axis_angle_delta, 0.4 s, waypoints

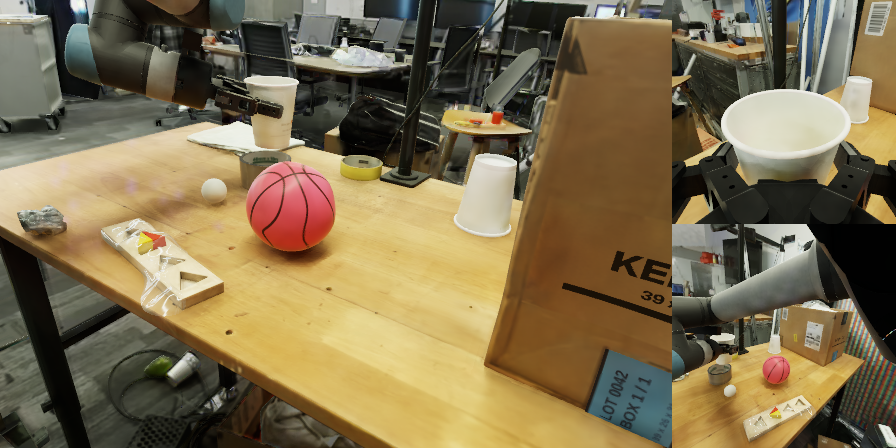R 699 139 145, 71 -65 -26, -67 -74 0, 80. Camera 115 -371 312, 76 48 -44, 56 -83 6

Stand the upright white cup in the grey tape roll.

position: 0.3 1.9 -0.6; rotation: 0.40 0.47 0.79 0.1
